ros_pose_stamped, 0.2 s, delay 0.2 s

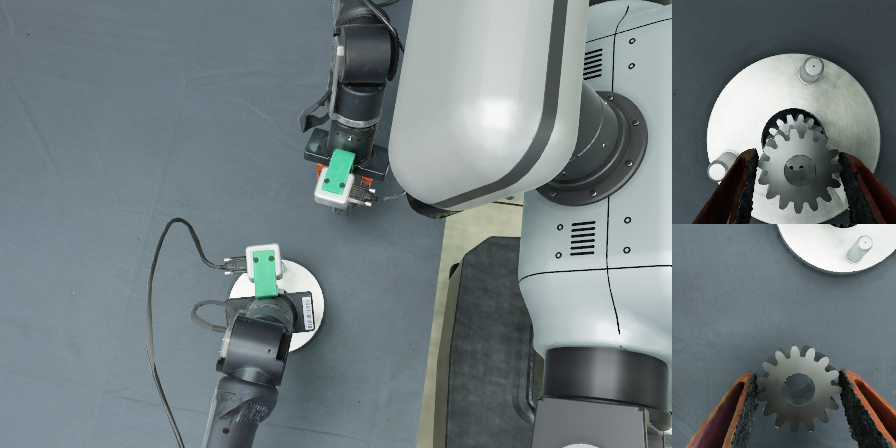R 237 -89 101, 6 41 -91, 99 -15 0, 42. L 309 74 61, 9 -40 -91, -97 -25 1, 42. Camera 197 242 991, 5 -30 -95, -99 -15 0
right_pose: {position: {x: 0.2375, y: -0.0895, z: 0.1006}, orientation: {x: -0.742, y: -0.636, z: -0.161, w: 0.139}}
right_gripper: {position: 0.0419}
left_pose: {position: {x: 0.3086, y: 0.0735, z: 0.0611}, orientation: {x: 0.773, y: -0.599, z: 0.162, w: 0.131}}
left_gripper: {position: 0.0421}

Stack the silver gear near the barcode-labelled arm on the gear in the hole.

right_pose: {position: {x: 0.2373, y: -0.0894, z: 0.1007}, orientation: {x: -0.741, y: -0.636, z: -0.162, w: 0.139}}
right_gripper: {position: 0.0296}
left_pose: {position: {x: 0.3107, y: 0.0670, z: 0.0585}, orientation: {x: 0.769, y: -0.602, z: 0.168, w: 0.133}}
left_gripper: {position: 0.0296}
